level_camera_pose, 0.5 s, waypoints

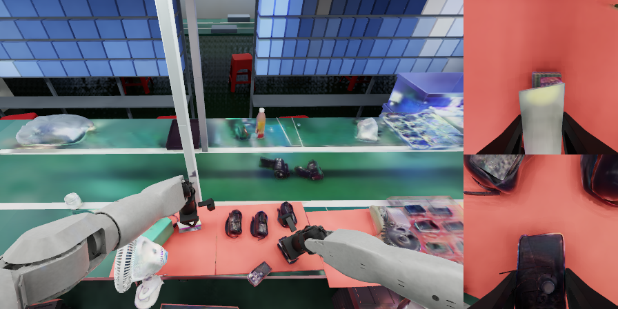R 209 815 420, -19 91 38, 89 0 45, 43. L -167 826 531, 6 100 1, 21 0 -98, 34. Base. Camera 868, 0 66 76, 100 0 0
R552704355481591538589500545043 L458706383506600501521500402034 B500500500

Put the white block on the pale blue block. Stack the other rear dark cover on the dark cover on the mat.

R552707356481591538589500545064 L459710383506600502521500402049
